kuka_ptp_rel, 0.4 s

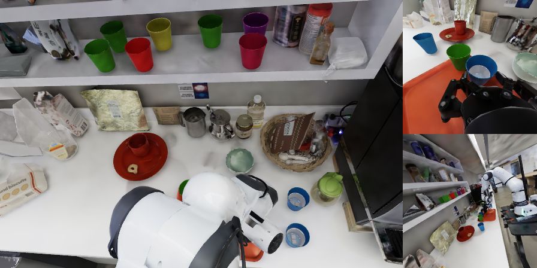R joints -21 34 -12 -131 99 119 18, 515 -123 57, 63 58 -52, 68 -73 1, 82. Camera 138 -199 1029, 56 12 -82, 7 -99 -11

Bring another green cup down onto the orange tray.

PTP_REL {A1 3.02, A2 -14.93, A3 0.94, A4 -7.67, A5 0.50, A6 4.68, A7 7.67}
GRIP(81.5)
